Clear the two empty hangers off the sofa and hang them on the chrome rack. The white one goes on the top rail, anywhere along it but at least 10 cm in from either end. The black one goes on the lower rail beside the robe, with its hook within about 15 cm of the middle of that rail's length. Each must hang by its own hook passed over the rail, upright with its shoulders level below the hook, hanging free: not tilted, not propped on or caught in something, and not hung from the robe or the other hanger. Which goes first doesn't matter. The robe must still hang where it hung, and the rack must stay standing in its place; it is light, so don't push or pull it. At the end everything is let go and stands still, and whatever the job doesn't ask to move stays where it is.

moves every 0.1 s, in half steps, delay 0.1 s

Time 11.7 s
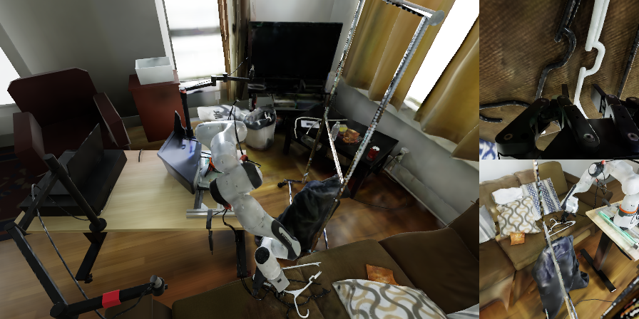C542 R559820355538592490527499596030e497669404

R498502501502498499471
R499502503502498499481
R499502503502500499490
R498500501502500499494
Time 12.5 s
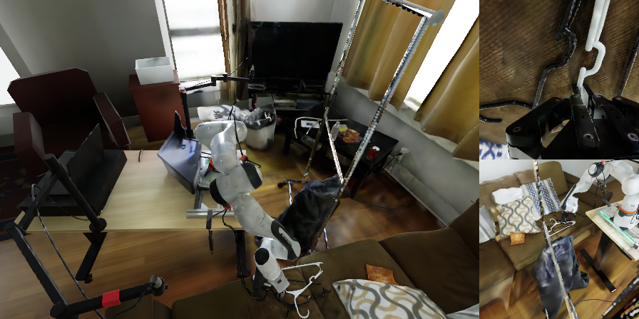C542 R559820355539592491526499596006e497669404

R497500503
R497500503
R499480503
R500458504
R502418506
R508380509
R514346511
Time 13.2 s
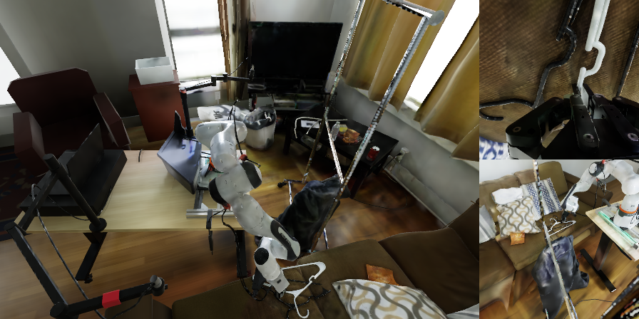C542 R559817355539592491526499597006e496666404

R516328517
R510344524
R504366529503504503494
R496408530503504503494
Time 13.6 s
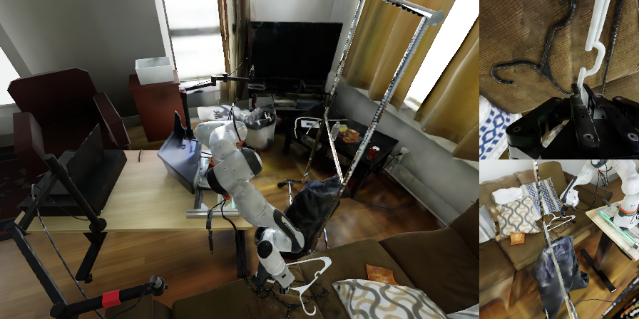C542 R562798353540591490524500597006e495651405

R495442528505506502494
R495468524505506502494
R497478519505506502494
R497480514503506501494
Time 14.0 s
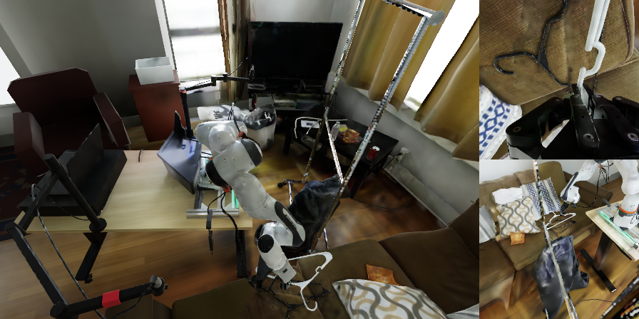C542 R562792355539591491524500597006e495642406

R500480509503506501494
R501480506
R502482504
R503488503
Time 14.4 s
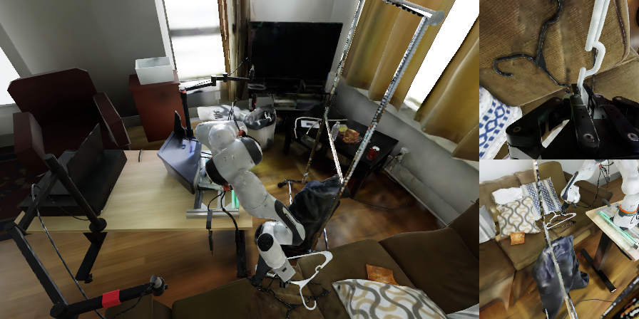C542 R561790356539592491526499597006e495641407

R504496505
R505502502
R503506501
R501506497
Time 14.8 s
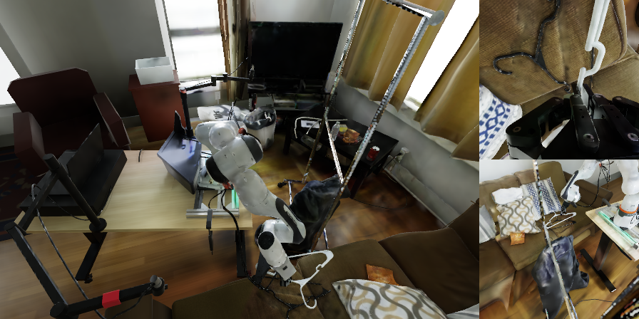C542 R562788357539592491526498596006e496639408

R498506496
R498506496
R498506496
R500506496
R501504497
R501504497
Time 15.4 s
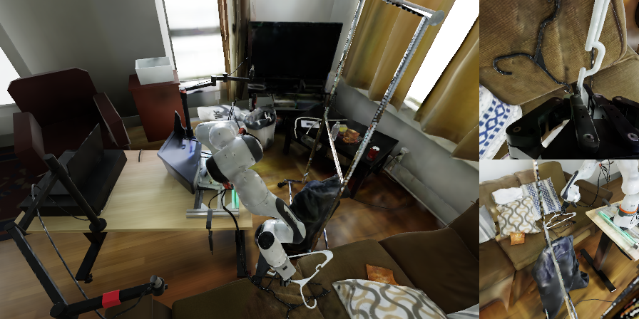C542 R561789357538592491526498596006e497638408

R503504497
R508472508501496508494
R512440519502492514494
R518394531504488524494
R525354542506484530494
R521326554506484534494
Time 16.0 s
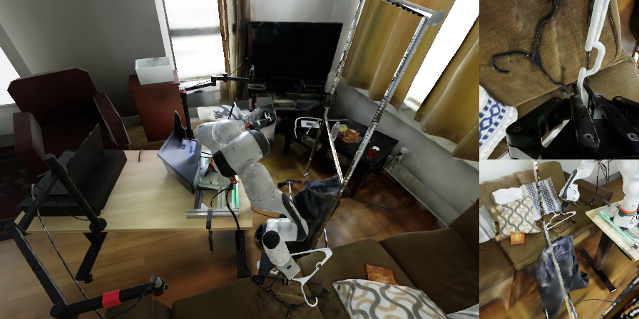C542 R563784358533594495522498598006e504632413

R508360549505488526494
R495364554506488528494
R484372557507488532494
R480366559507486536494
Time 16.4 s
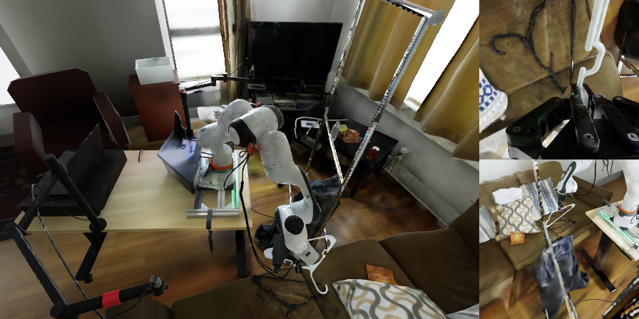C542 R570763364520598499514498599006e516615430

R490352563504484535494
R498344571503484531494
R498344575500484530494
R493346575497486528494
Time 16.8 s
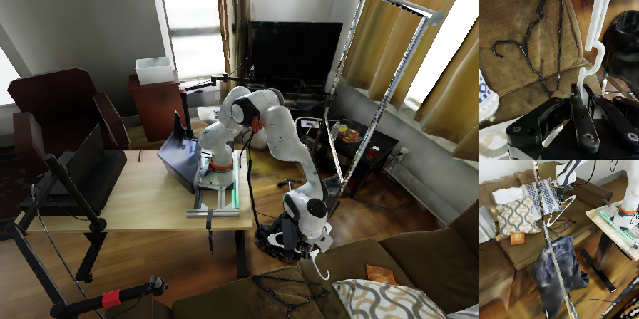C542 R571743372503600503506496600006e517603445

R492350576494486527494
R490354578491486524494
R491358580487486521494
R490360583486486517494
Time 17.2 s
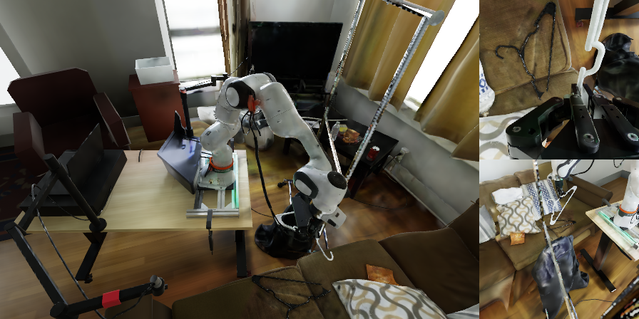C542 R573721382490600501499499600006e511594457

R489362585482486514494
R487364586479486511494
R487366591475486509494
R489368594472486506494
